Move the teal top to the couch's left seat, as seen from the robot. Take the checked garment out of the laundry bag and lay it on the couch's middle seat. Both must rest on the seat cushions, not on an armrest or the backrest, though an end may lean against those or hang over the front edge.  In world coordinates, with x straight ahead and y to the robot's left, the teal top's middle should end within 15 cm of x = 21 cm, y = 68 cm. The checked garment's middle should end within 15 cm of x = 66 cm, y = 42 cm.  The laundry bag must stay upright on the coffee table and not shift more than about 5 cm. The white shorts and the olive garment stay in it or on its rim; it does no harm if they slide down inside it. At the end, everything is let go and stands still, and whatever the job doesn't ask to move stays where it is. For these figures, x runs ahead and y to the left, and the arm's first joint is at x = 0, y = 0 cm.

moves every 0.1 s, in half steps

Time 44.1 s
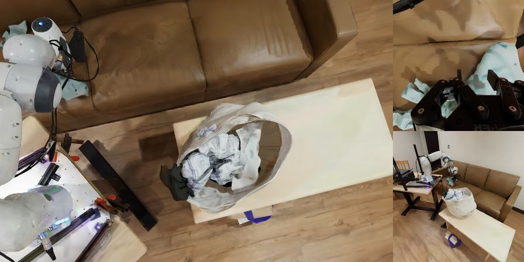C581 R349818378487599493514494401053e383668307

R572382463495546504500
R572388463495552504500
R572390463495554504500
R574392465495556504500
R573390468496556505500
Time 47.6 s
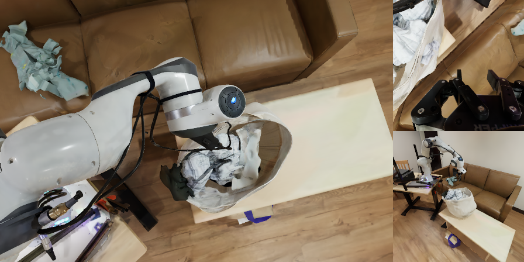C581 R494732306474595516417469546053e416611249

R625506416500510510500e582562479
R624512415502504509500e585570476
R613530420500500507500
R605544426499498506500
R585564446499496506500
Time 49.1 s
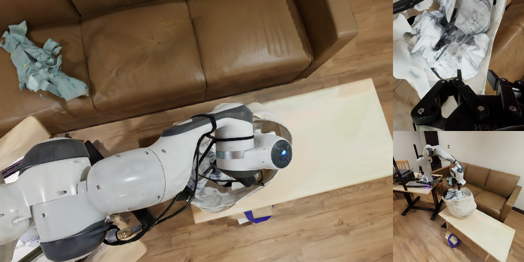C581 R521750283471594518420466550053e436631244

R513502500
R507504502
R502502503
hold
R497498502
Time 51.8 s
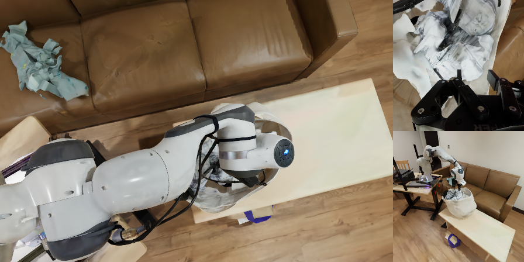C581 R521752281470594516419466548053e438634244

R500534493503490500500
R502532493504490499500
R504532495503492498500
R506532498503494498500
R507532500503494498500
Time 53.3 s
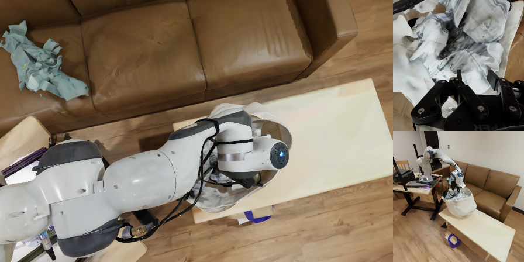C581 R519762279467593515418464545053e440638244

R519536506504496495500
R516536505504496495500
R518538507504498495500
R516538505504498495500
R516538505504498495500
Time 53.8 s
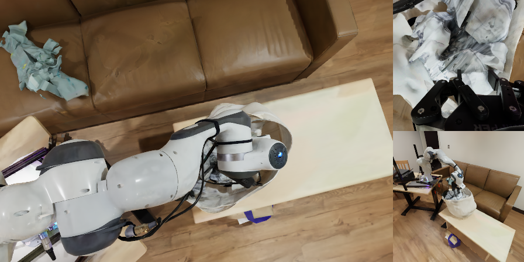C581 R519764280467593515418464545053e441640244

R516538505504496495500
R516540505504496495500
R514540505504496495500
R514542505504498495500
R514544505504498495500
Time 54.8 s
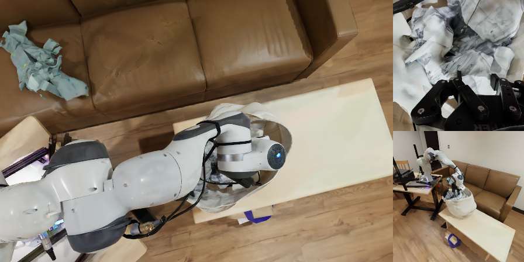C581 R520770279467593515418464545053e442643245

R500500500500500500500
R500500500
hold
hold
R497506500
R496508501
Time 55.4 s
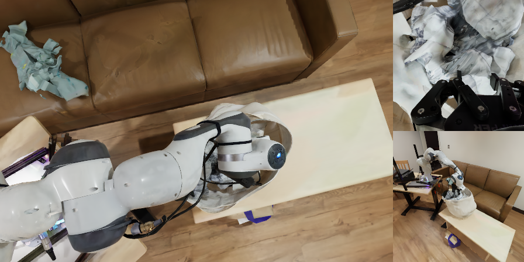C581 R520769280468593515418464545053e442643245

R496508501500500500460
R496508501500500500460
R496508501500500500460
R494510499500500500461
R493514500498500501472
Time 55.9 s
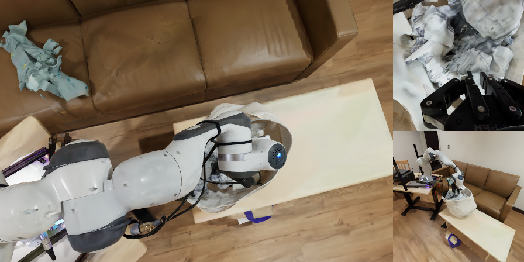C581 R521769280468594515418465545014e442643245

R492514499500500503482
R493514500498500501490
R494512499500500500491
R496510501500500500491
R497508500
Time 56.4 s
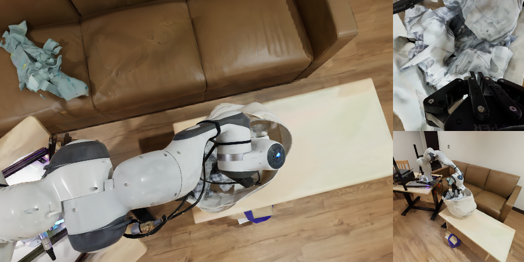C581 R520770280467593515418464545009e442643245

R500506500
R502504499
R502504499
R502504499
R503504500
R503502500
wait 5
R503496498
R505488496
R507470492
R510450490
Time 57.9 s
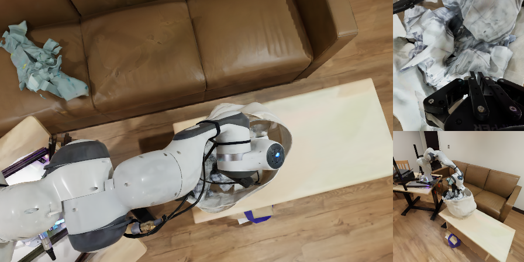C581 R519770280467593515418464545009e442643245

R514418485
R514386479
R512352479499500498491
R513328480499500496491
R508310484497500492491
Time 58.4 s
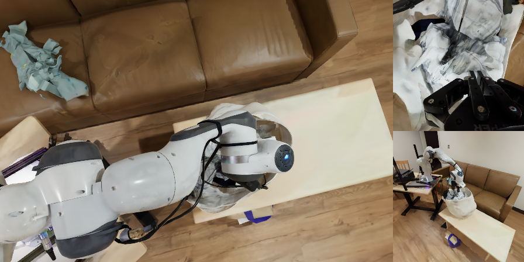C581 R523755277469594514418466545009e439636244

R501304484494500489491
R493300488493500488491
R489300488492500486491
R483300490491500484491
R481300492490500483491
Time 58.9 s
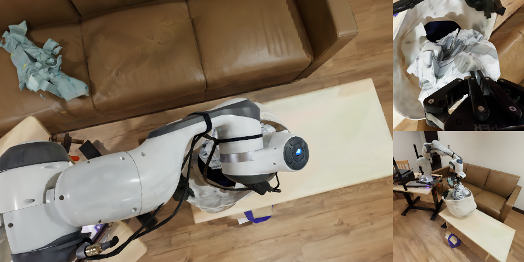C581 R525725276477597512415474546009e429621242

R476302495488500484491
R473304498488500484491
R468310504488500481491
R463314510487500480491
R452324523487500480491
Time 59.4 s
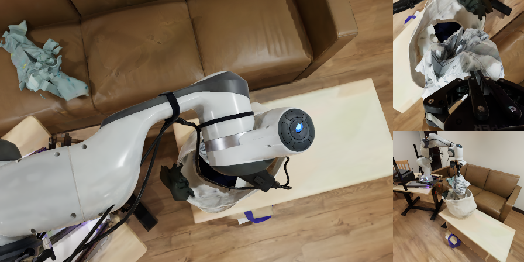C581 R523694279489599506413487547009e416609242

R441332534488500481491
R428354551490500483491
R418374564491502484491
R405404584492502489491
R395426596493502490491
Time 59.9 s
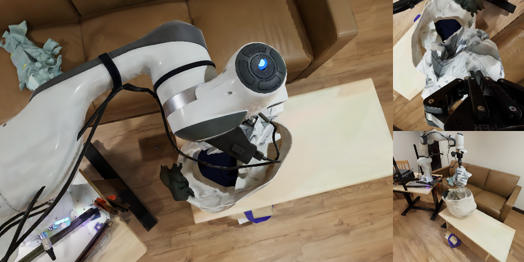C581 R512674293497600502412497547009e403602243

R389452608495500494491
R385468614496500495491
R386482615496502495491
R388490617498502494491
R393502618498500491491
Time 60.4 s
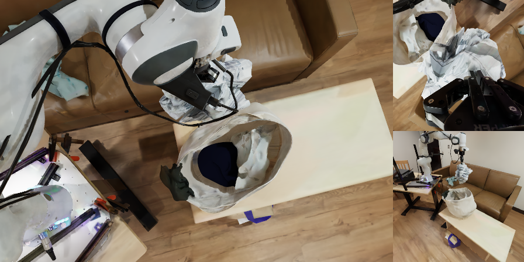C581 R490674318496600501412496546009e396599246

R399510618500500490491
R405526614500498490491
R411538612503496490491
R420556607504494489491
R429572606507492490491
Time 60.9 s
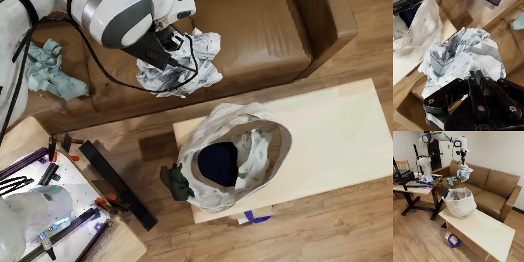C581 R470685341498600501410497543009e393600251

R435588604507490490491
R438596604507488490491
R442600606507488490491
R442600609508488491491
R443600610510486490491
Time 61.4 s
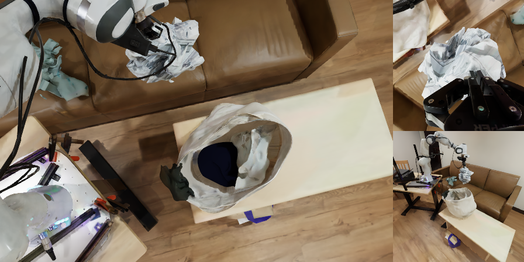C581 R455709360500600505407498536009e395604259

R442600613510486490491
R444598615510486490491
R443598618511486492491
R444598622511486492491
R448598627511488492491
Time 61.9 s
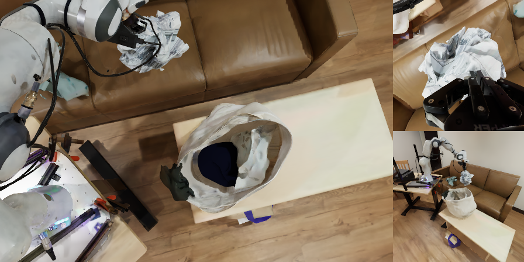C581 R439733377502600509403500526009e400614272

R451598632511488492491
R455598636511488492491
R459602636511488492491
R464604635511488492491
R470608627511490492491
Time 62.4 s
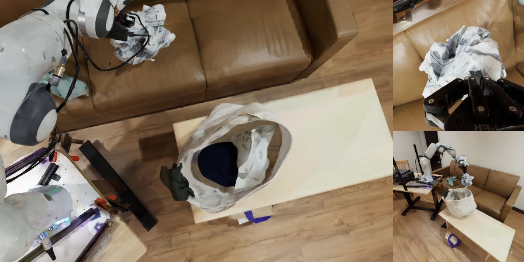C581 R425757395503599513401500517009e401631288

R477612620511492492491
R489616606511494492491
R498618591510496493491
R510618577510500493491
R518616567510500493491
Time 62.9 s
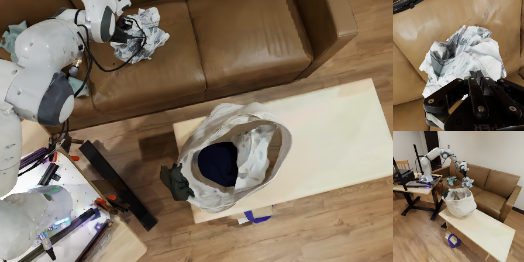C581 R417783405502599515401501512009e399652300

R523610560510502493491
R525606554508502494491
R526598548507502492491
R527596542505502494491
R527578542507500492491
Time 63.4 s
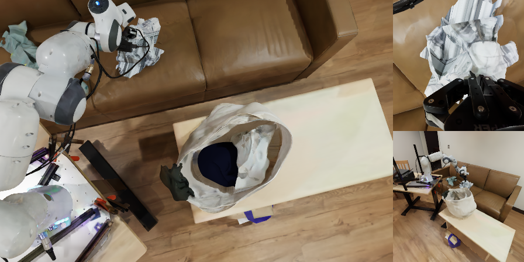C581 R417806407503599515401501513009e398672304

R527560542508500494491
R527534542508500494491
R528518541508498494491
R526510531505498494491
R525508524504498495491
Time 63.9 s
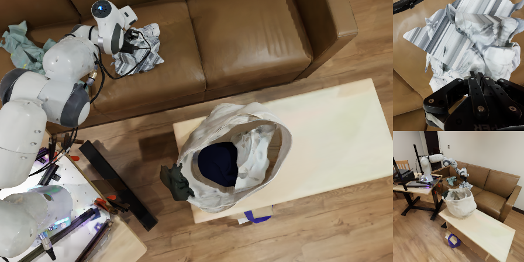C581 R417812410504598517401501514009e397682304

R523506518
R524504515
R524504512
R523504510
R523504510
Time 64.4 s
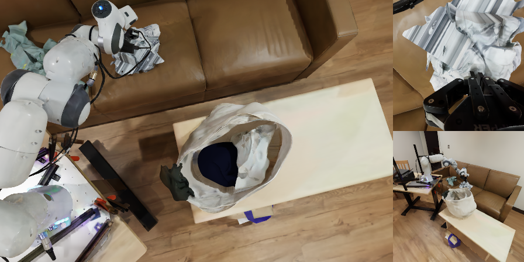C581 R418812411504598518401501514009e396683304

R522504509
R522502509
R522502509
R522502509
R522502509499498496540
R520502507499498496540
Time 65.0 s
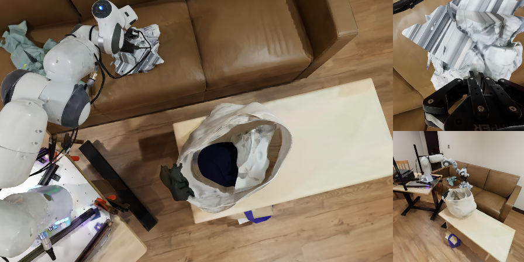C581 R418812411504598518401501514016e396684304

R520502507499498496540
R520502507499498496537
R517498510499498496527
R510496507500498497517
R502494506499500498508
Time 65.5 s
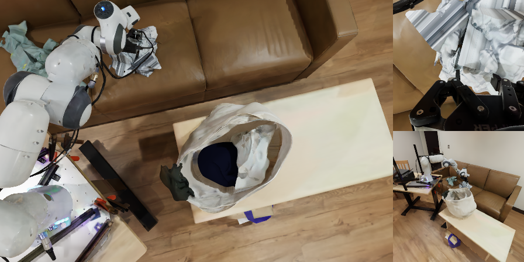C581 R420814412506598518401503513058e396686303

R499492506
R498492504
R500494503
R502496499
hold
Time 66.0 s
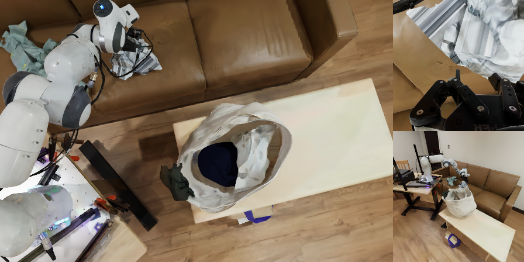C581 R420813412506598518401504513058e396686304

hold
hold
R500488497
R499480496
R497452490
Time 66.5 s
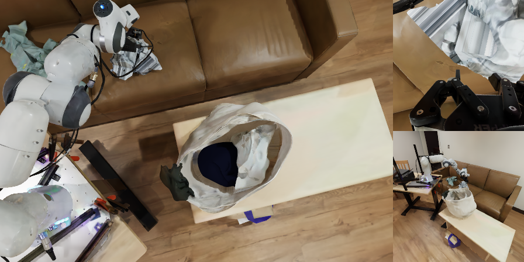C581 R420813412506598518401504513058e396685304

R495424484
R494392475501500502531
R492368466501500502531
R491354452501500502528
R488350441498502501517
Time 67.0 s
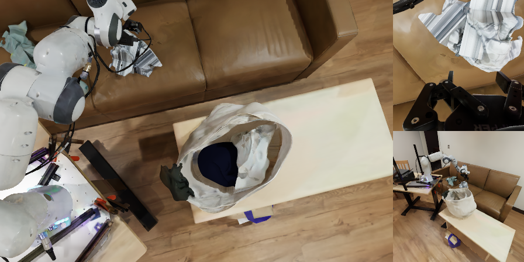C581 R421796412506598519401504513085e397669304

R485360436498502501508
R481370434
R481400442
R483426448
R485454456
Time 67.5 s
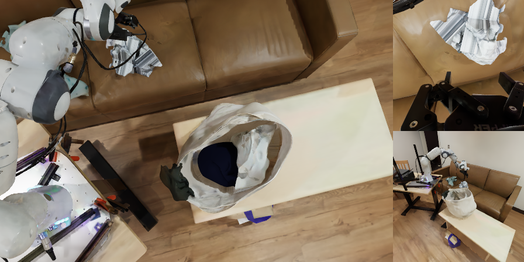C581 R420778407507598517401505513088e397650300

R488474467
R486484475
R490486483
R489486488
R490484490505500504500
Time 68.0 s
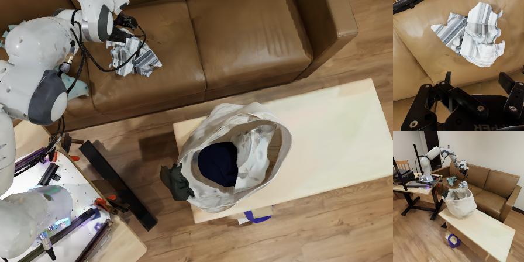C581 R419777405507598517401505513088e397647299

R490484490
R492490489
R494496492
R496500495
R497504500
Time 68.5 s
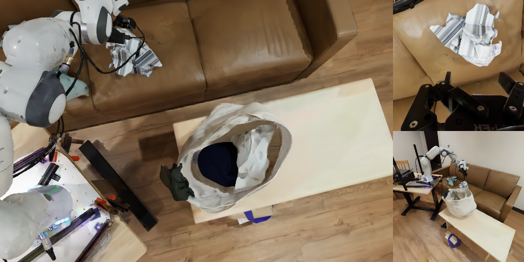C581 R418775403506598518401503513088e398644297

R500504503
R501504504
R501502504
R502502506
R502502506
R502502506
R502502506
R502502506
R502502506
R501502504
R501502504
R501504504
R500504503
R500506503
R500506500
R500504500
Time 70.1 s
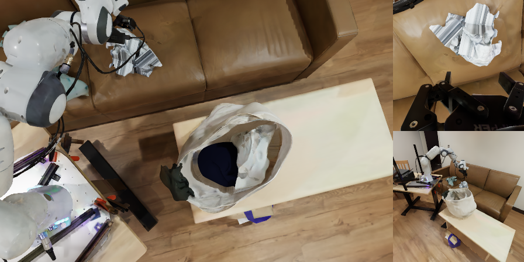C581 R418775403506598518401503513088e398644297

hold
hold
hold
hold
hold
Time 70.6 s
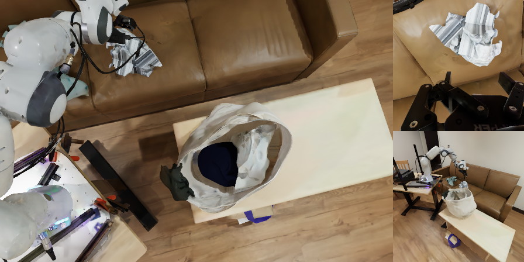C581 R418775403506598518401503513088e398644298

hold
hold
hold
hold
hold
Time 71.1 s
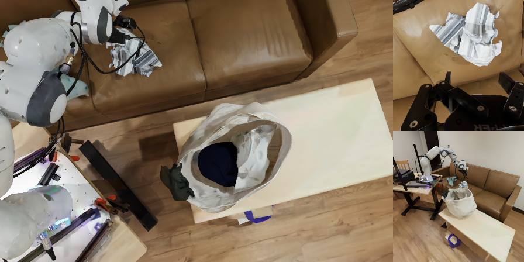C581 R418775403506598518401503513088e398644298

hold
hold
hold
hold
hold
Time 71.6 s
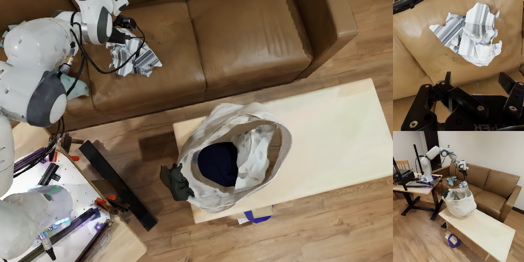C581 R418775403506598518401503513088e398644298

done
